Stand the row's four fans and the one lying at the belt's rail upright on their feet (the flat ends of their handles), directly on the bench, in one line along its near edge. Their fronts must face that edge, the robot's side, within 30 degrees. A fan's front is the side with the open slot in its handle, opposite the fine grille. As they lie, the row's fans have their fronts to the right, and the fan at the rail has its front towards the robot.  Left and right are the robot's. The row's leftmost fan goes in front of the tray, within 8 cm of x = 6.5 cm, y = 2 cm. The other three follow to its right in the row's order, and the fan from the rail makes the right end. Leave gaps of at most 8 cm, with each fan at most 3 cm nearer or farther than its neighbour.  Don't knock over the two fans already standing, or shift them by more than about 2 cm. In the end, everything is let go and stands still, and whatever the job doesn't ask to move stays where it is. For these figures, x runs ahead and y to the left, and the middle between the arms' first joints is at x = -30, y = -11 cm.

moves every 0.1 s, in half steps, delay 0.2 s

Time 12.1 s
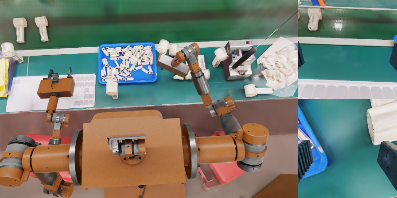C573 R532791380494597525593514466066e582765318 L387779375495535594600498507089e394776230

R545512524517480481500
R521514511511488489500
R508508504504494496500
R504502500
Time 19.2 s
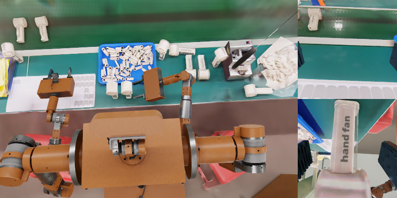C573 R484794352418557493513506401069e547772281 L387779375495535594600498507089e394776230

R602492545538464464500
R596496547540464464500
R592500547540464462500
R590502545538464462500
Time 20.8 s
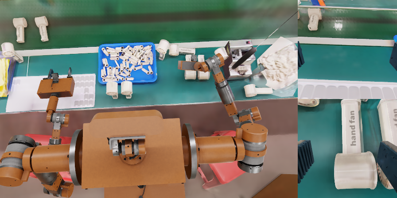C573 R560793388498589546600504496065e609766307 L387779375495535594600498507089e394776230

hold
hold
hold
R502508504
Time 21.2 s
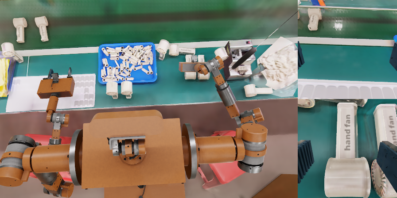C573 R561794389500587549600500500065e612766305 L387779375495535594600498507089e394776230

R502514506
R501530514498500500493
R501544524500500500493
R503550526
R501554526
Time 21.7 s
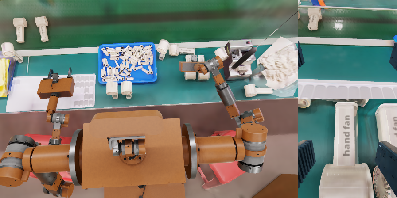C573 R561799392500587550600501500061e612767304 L387779375495535594600498507089e394776230

R499540520
R499526512
R500518508498500500467
R502514506498500500467
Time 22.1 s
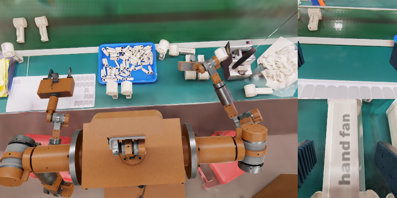C573 R561808397500587550600500500060e611768303 L387779375495535594600498507089e394776230

R500506504500500500477
R500502500500500500490
R500500500500500500492
R500500500500500500492
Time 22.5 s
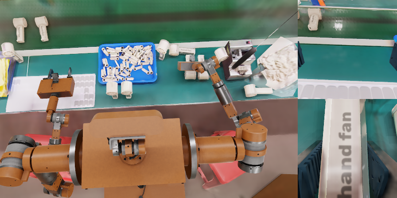C573 R561811398500587549600500500036e610768304 L387779375495535594600498507089e394776230

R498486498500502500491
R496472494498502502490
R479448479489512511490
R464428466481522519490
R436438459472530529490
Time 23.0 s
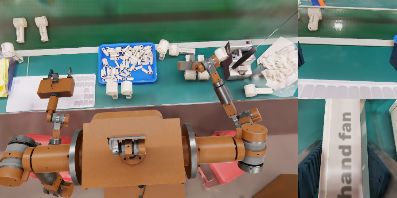C573 R561807395500589546600502497036e608767305 L387779375495535594600498507089e394776230

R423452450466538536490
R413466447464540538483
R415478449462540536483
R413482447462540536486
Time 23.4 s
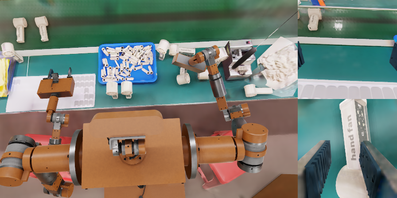C573 R547795385488596526593520469026e596767312 L387779375495535594600498507089e394776230

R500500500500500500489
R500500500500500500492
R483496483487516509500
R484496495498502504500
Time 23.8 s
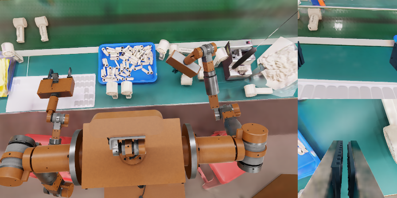C573 R538793379477596514583527451002e586767313 L387779375495535594600498507089e394776230

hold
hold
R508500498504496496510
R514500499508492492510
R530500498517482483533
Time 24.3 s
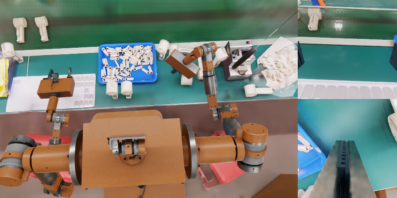C573 R536792378475596513581528448003e584767313 L387779375495535594600498507089e394776230

R544498496525472475528
R556498497534466468540
R562500495538462464529
R558504497534466468518
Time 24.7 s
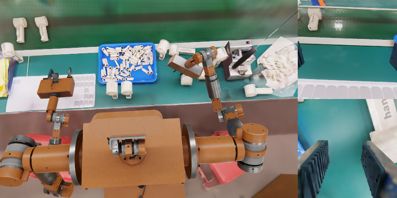C573 R543792377487596525592522466039e592768311 L387779375495535594600498507089e394776230

R552508499530470470505
R534514502519480479500
R518520507511490489500
R508512504504494496500
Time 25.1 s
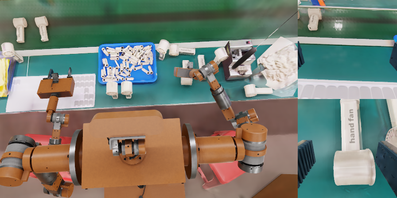C573 R554793378500588547600504493062e607769304 L387779375495535594600498507089e394776230

R502504500
hold
hold
hold
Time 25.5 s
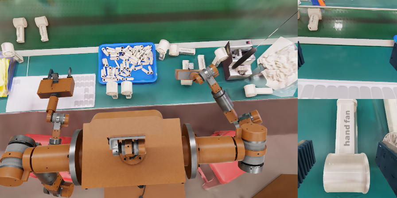C573 R555795378500587550600501497062e610769301 L387779375495535594600498507089e394776230

R500506504
R499512510
R501528522
R502542532
R502550530
R501554528
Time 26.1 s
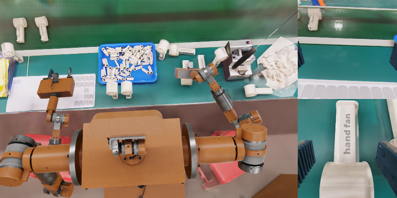C573 R555799382500587550600502497062e610769301 L387779375495535594600498507089e394776230

R501542520
R501528514
R499518510500502500464
R500514506500502500464
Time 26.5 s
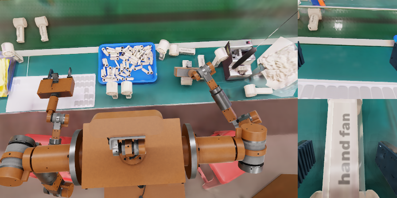C573 R556809388500587550600501497062e610769300 L387779375495535594600498507089e394776230

R500506504500500500474
R500502500500500500487
R500500500500500500492
R500500500500500500492
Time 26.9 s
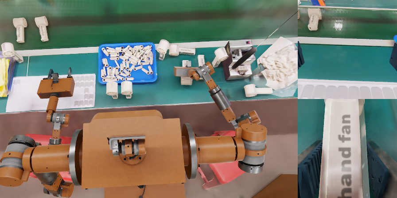C573 R556811389501587550600501496036e609769300 L387779375495535594600498507089e394776230

R500486498498500500491
R498472494498502502490
R481450481489512511490
R466430470481522519490
R444436467472530529490
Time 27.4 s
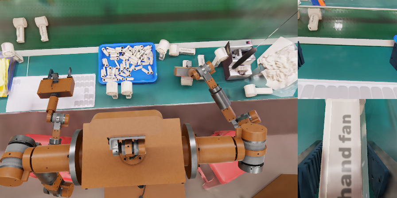C573 R555807387501589546600503494036e607769302 L387779375495535594600498507089e394776230

R428452458466538536490
R420466460464540538490
R420478458464538538490
R418482458464540538490
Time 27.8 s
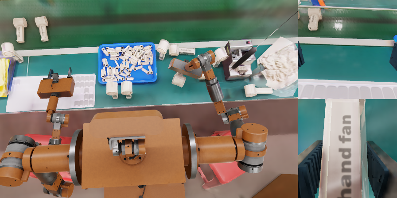C573 R543795378489596526592520466036e593769309 L387779375495535594600498507089e394776230

R418484458462540538490e413508483
R418488456462538538490e413508471
R416490454462540538490
R418492454462540538490
